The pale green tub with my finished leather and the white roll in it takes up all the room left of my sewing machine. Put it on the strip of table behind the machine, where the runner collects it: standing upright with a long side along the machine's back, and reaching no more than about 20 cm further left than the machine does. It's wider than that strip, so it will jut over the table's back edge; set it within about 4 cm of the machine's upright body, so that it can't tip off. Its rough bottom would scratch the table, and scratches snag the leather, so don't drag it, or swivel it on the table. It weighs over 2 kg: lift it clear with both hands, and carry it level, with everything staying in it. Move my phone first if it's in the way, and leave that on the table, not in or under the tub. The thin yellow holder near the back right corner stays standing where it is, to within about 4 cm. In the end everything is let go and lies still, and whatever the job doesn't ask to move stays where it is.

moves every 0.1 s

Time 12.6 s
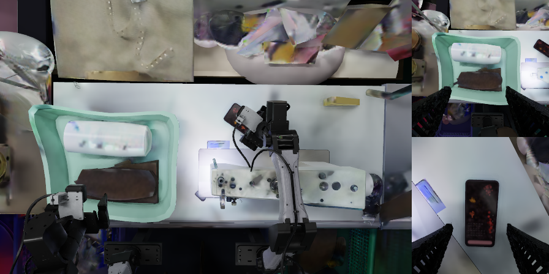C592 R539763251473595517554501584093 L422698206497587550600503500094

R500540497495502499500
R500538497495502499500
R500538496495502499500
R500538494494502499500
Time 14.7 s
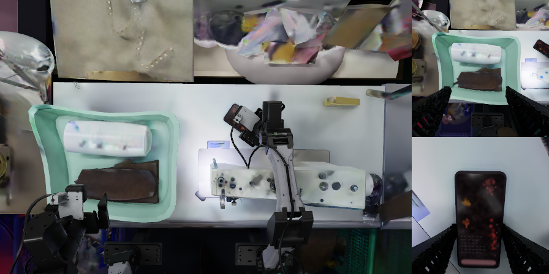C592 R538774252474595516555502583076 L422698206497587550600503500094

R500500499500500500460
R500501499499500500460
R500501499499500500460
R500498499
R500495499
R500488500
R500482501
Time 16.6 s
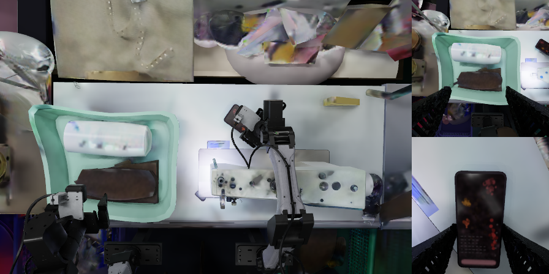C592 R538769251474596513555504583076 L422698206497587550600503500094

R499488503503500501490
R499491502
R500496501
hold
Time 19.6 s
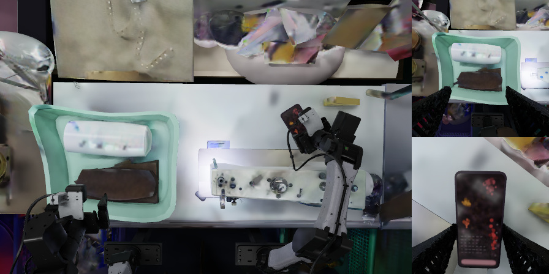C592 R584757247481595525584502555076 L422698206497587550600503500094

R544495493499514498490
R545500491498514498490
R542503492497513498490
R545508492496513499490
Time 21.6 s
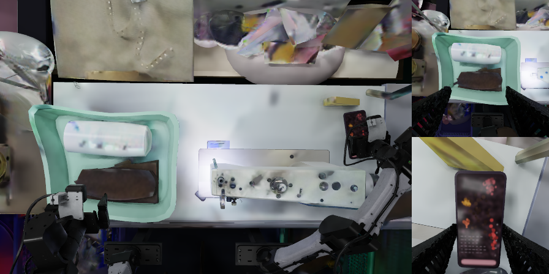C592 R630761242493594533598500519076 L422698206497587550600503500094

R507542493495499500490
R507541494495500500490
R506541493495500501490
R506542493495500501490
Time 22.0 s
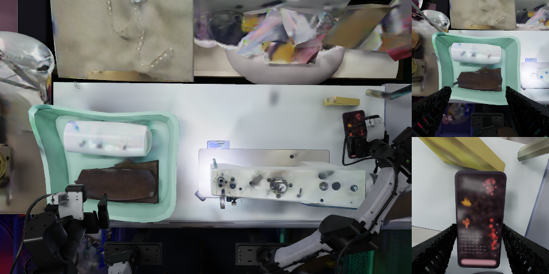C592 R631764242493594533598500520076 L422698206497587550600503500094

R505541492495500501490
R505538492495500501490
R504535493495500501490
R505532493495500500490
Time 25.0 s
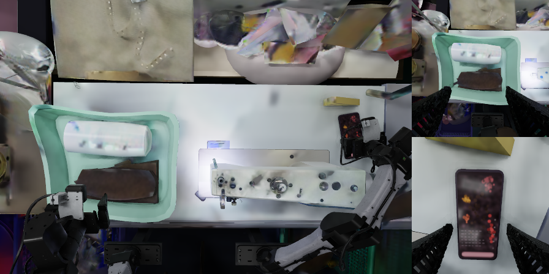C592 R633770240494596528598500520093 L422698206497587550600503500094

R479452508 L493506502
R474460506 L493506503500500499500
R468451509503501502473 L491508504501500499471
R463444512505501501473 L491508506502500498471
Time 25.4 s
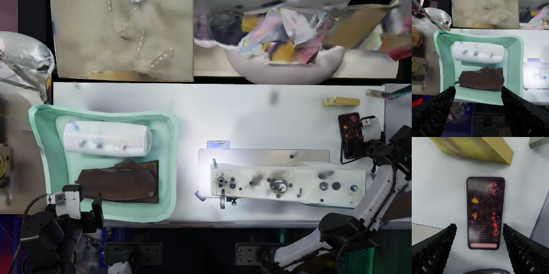C592 R628764240493596527598502519074 L419700206496587549600504502073

R460442511505501502486 L490510507502500498486
R467453508504501502500 L494505507503501498500
R466457506503502503500 L494505508503502498500
R463458505503502503500 L494506508503502498500
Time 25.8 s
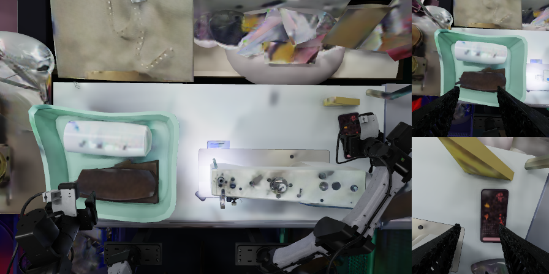C592 R620755243493596528598502518067 L416702207496587549600503503065

R458453506503502503500 L491509508503501497500
R464456506504501502500 L494507507502501498500
R463455505505502502500 L494506508503501498500
R462456503504503503500 L493507509503501498500
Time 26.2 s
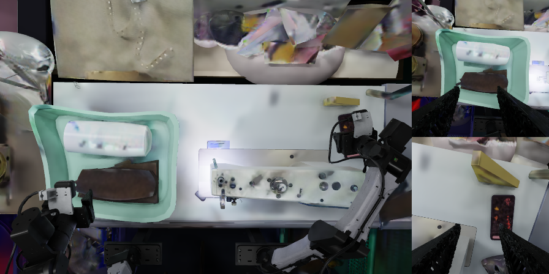C592 R611747245492595529598503518067 L413704208496587550600502504065

R457454502504503503500 L490510508503500497500
R463460502504502503500 L493508507502501497500
R461459502504502503500 L494508508503501497500
R460460500504502503500 L493508509503501497500
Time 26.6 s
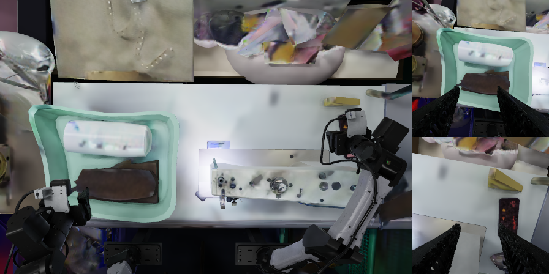C592 R602739246491595531599504516067 L410706208497586551600500506065

R455458499504503504500 L491510509503501497500
R462463499504502503500 L493507508503501497500
R460462498504502503500 L494508509503501497500
R459463497504503503500 L493509509503501497500
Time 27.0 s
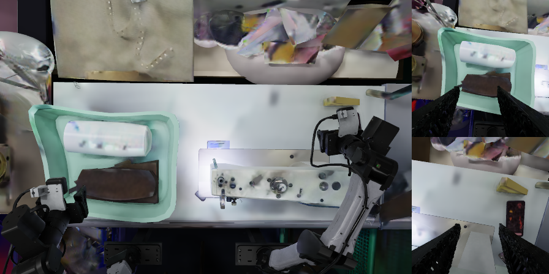C592 R592732246490594533599505515067 L408708209497585552600499507065

R455462496504503504500 L491510509502501497500
R461466497504502503500 L493508508502501497500
R460466496504502503500 L493508508503501497500
R459467494504503504500 L493509508503501497500
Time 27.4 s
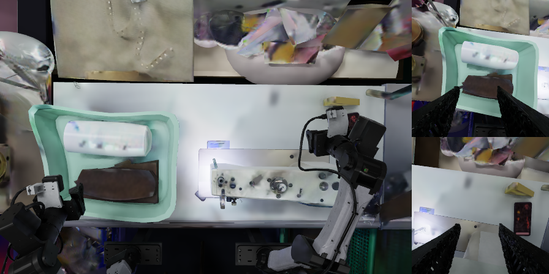C592 R582727246489593534599507514067 L405710210498585552600497509065

R454465493504504504500 L490510508503500496500
R461468494504503503500 L493508508503501497500
R461468493504503503500 L493509508503501497500
R460469492504504503500 L493509508503501497500
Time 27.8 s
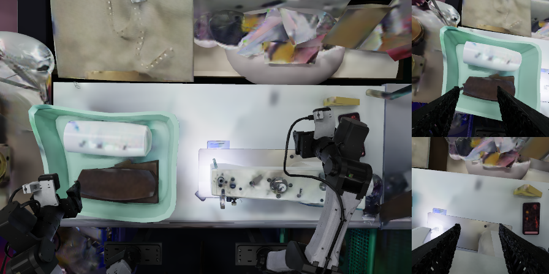C592 R570722246487593535599509512067 L402713211498585553599496510065

R455468491504504504500 L491510508503500496500
R462471491504503503500 L493509507502501497500
R461471490505503503500 L493509507503501497500
R461473489504504503500 L493509508503501497500
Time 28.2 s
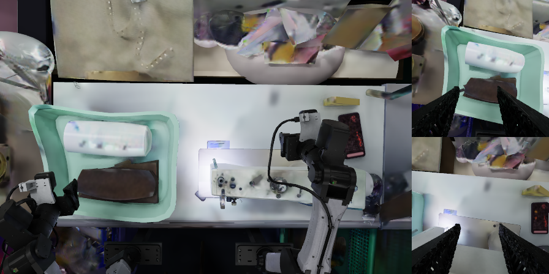C592 R559718244486592536599511511067 L399715212498584554599494512065

R456472489505504504500 L491510508503500496500
R462473492505503504500 L493508507503501496500
R463474490505503504500 L493508507503501496500
R462475490506504504500 L493509507503501497500
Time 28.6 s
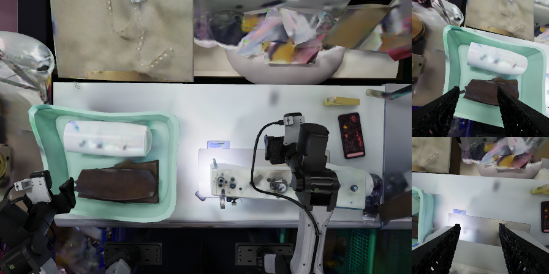C592 R548715242485592536599513509067 L396716213499583555599492514065

R456474488506504503500 L491510508503500496500
R463474491507503503500 L494509507502500497500
R463474493508503504500 L493509507503500497500
R463476493508505504500 L493509506503500496500
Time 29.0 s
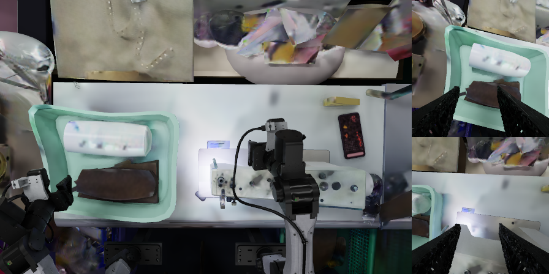C592 R536713239484592536599514508067 L393718214499583556598491515065

R457476492508505504500 L490510506503500496500
R463476494508503504500 L493509506503501496500
R464477494508504504500 L493509507503501496500
R464478492509505504500 L493509507503501496500
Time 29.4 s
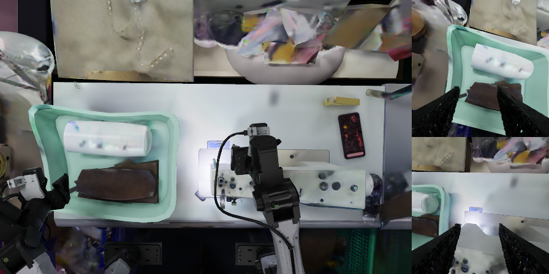C592 R525712236484592537599514506067 L390720215500582557598489517065

R459478491509505504500 L491510507503500496500
R464478492509503505500 L493509506503501497500
R466478493509504505500 L493509506503501497500
R466480492509505505500 L492509506503501497500
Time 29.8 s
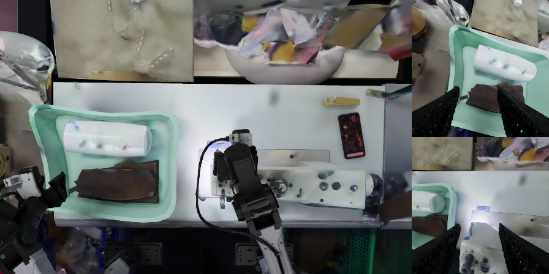C592 R514712232484591538599515505067 L387722216500582558598487518065

R460481490509505505500 L490510507503500496500
R464481491509503506500 L493509506503500496500
R466482491509504506500 L492509506503501496500
R466483490509505506500 L491508506503500496500
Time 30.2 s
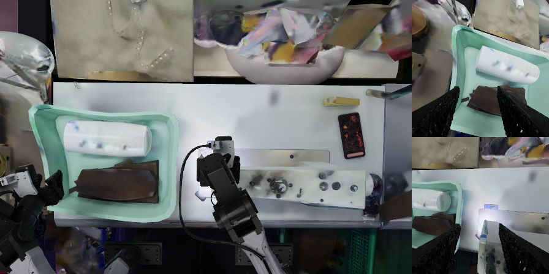C592 R503714228484591539599515504067 L384724217500581558597486520065

R461484488509505506500 L488510507503500496500
R466482490508503506500 L491507506503501497500
R468485490508504507500 L489506507504501497500
R468490489508505506500 L487505508505500497500
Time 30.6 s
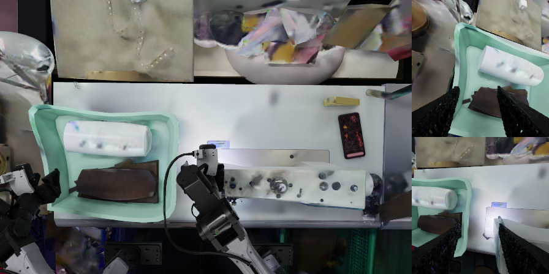C592 R492715224484590541599516503067 L381727217501581558596483521065

R463494486508505506500 L483506509505500497500
R467489488508503507500 L487504508504500497500
R470492489508503507500 L485502510505501498500
R472497488507504507500 L481500511506501498500
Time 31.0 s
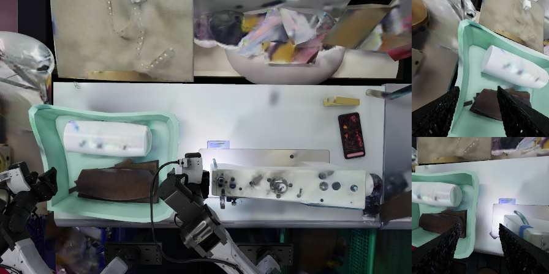C592 R483720218485589542599516503067 L377731218503581558595480524065

R471500485507504506500 L477499512507500498500
R471503481507502507500 L474502513506500498500
R476507483508502508500 L474503513506500499500
R483504488508503508500 L478502513506501499500
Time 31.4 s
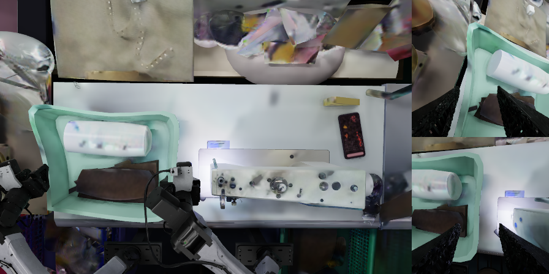C592 R478731211487590541599513503067 L369734220503580559594478526065

R487503493508503509500 L481505512506502500500
R487500497509503510500 L484505512505502500500
R490501497508502509500 L486505512505502500500
R488498499508501509500 L487504512505502500500
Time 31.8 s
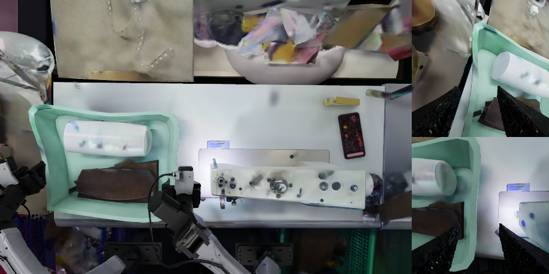C592 R478740207487590542599514501067 L365738221503580560594477526065

R487490501508501509500 L489501510505502501500
R487487503508501509500 L491501509505502501500
R487486504508501508500 L494501509505502501500
R488487503507501507500 L495503508505502500500
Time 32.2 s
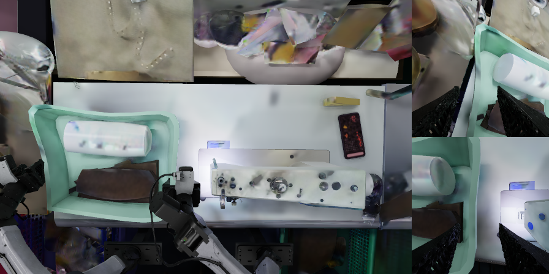C592 R478743207486589544599515500067 L364739223502579561594478525065

R488488503506500507500 L497506508504502499500
R489488503506500507500 L498510507503502498500
R489490502505500506500 L500512506502502498500
R490490502505500506500 L501512505502502498500
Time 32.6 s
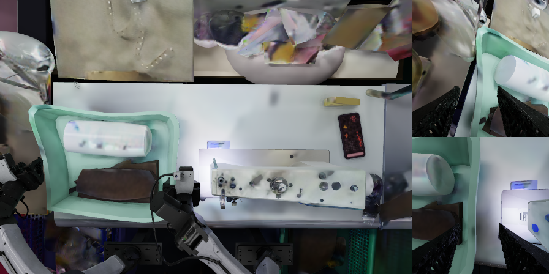C592 R477746207486589544599516501067 L362740224501578562594479525065

R489488502505500506500 L502511504502502498500
R489487502505500506500 L503511503502502497500
R489484502505500506500 L503510503502502497500
R489484502505500506500 L504509503501502497500
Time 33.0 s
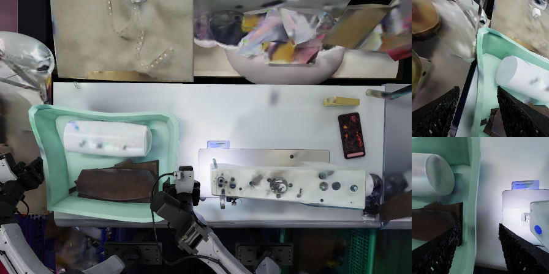C592 R477747208485588545599517501067 L362740224501578563595479525065

R490484501505500505500 L504509503501502497500
R491484501504500505500 L504508502501502497500
R492485501504500505500 L504508502501502497500
R494486502503500504500 L504507502501502497500
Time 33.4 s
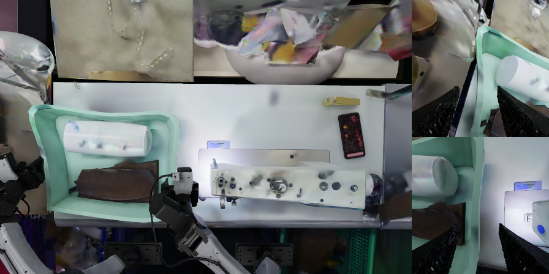C592 R476745207482587546598519501067 L362742224502578563594478524065

R496489503503500503500 L503504502
R497494502
R498497502
R498498501
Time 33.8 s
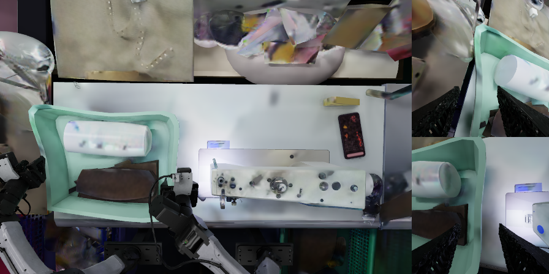C592 R475743208481586548598521501067 L363742225504577563594476523065

R499498501
R499498501
R499498501
R499498500
R499498500
R499498501
R499498501
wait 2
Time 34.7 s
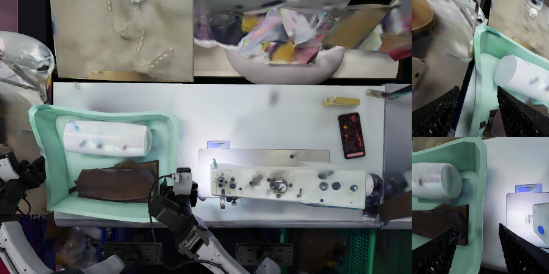C592 R475743208481585548598521502067 L363742225504577563594476523065

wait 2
R497508504 L501506502
R494515508 L501511505500499500500
R492527510 L503521508
R491540511 L503528511
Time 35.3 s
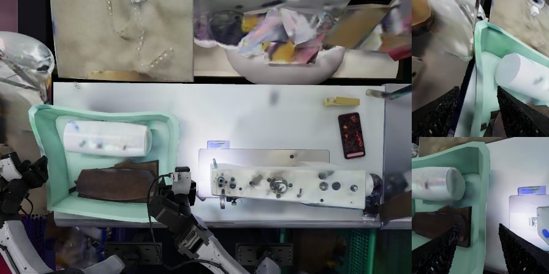C592 R472742210478583551597524502067 L363746225504577563594476523065

R491552509497500497500 L504534513
R494560505496500495500 L505534515
R498558502496500495500 L502528514
R500552502496500496500 L500522513501498503500
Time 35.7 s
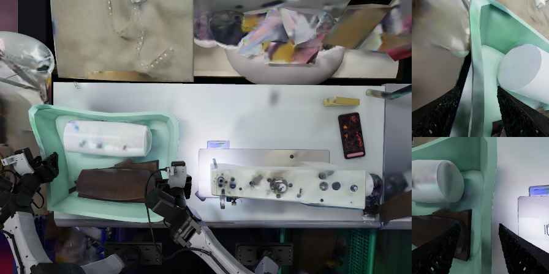C592 R469752212478583551597524502067 L367758227507577563594474522065

R502541501497500496482 L497512511500498503483
R503533499497500496482 L496506508500498503483
R505529497496500496491 L496502506500498502492
R507529496495500495500 L497501505499498502500
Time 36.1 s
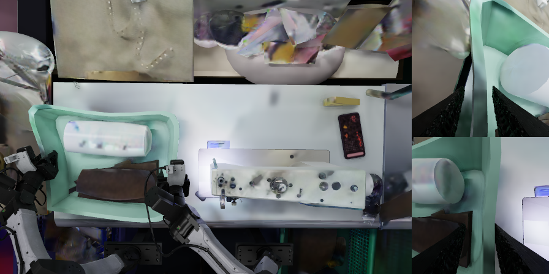C592 R468754213477583551597525502050 L366759229505577564594475522049

R507530496495500495500 L498501504
R507530496495500495500 L499502503
R507527495496500495484 L499501503499498501485
R505517496497500496484 L498500503500499501484
